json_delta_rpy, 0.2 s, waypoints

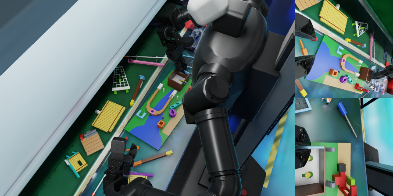R 213 -233 60, -49 7 -87, 12 99 1, 4. L 233 324 190, 25 -78 -57, -95 -31 0, 30. Camera -68 731 1265, 26 -50 -83, -89 -46 0

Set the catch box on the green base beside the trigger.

{"right": {"position": {"x": -8.7, "y": 0.0, "z": -3.0}, "rotation": {"roll": -0.2, "pitch": 0.4, "yaw": 0.1}, "grip": 0.00}, "left": {"position": {"x": -0.1, "y": 0.2, "z": -0.1}, "rotation": {"roll": 0.1, "pitch": 0.0, "yaw": -0.1}, "grip": 0.32}}
